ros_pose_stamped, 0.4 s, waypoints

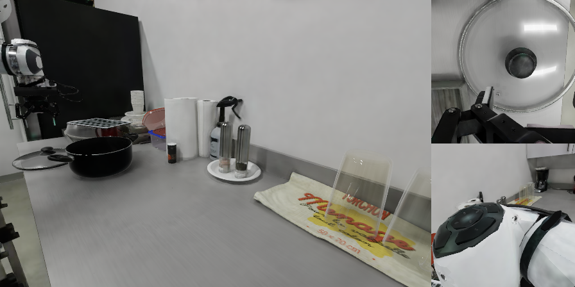R 364 563 156, 0 0 -100, -100 9 0, 88. Camera 268 -613 400, 67 67 -31, 72 -70 4
pose: {position: {x: 0.3639, y: 0.5634, z: 0.1559}, orientation: {x: 0.676, y: -0.737, z: -0.001, w: 0.001}}
gripper: {position: 0.0878}

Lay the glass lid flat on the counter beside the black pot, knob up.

finished: true
